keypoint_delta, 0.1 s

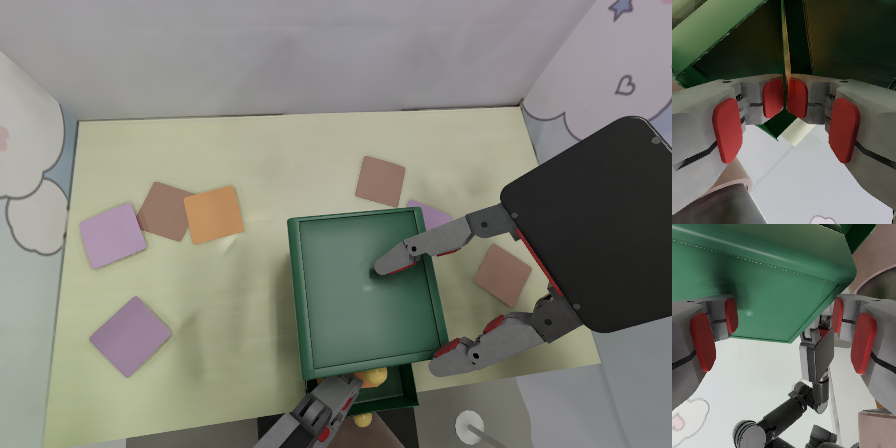R 139 383 4, -58 75 -33, 44 -6 -90, 106. L 91 552 -99, 61 66 43, 21 -66 72, 9. Camera 629, 11 95 28, 99 -12 0

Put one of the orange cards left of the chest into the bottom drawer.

R500500500502500496498500504 L500500500500502497501497504
